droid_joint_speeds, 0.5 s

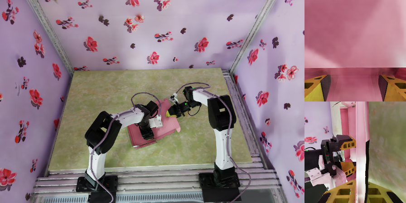R joints 13 129 89 -59 -66 -10, 347 -67 76, -27 87 -41, 13 -38 -91, 2. L joints -40 113 73 -45 5 34, 275 52 16, 1 -13 -99, -96 -28 3, 59. Camera -150 43 986, 55 -2 -84, -3 -100 1

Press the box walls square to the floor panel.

[0.00, 0.00, 0.00, 0.00, 0.00, 0.00, 1.00, -0.04, -0.02, -0.04, 0.01, 0.01, -0.04, 0.36]
